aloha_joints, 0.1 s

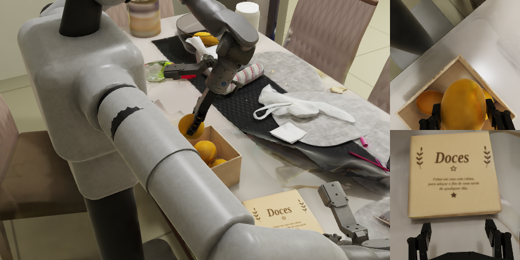R joints 42 83 -75 -77 44 -19 61, 337 -379 84, 17 68 -71, 97 -25 0, 72. L joints -119 2 127 -93 -28 -57 -68, 252 25 186, -34 25 -91, 59 81 0, 59. Camera -147 -702 830, 38 68 -63, 87 -49 0
[-2.074, 0.029, 2.222, -1.623, -0.490, -0.992, -1.181, 0.82, 0.729, 1.451, -1.304, -1.346, 0.760, -0.323, 1.065, 0.99]

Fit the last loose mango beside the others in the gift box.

[-2.058, 0.014, 2.215, -1.618, -0.473, -0.986, -1.176, 0.59, 0.729, 1.451, -1.304, -1.346, 0.760, -0.323, 1.065, 1.00]
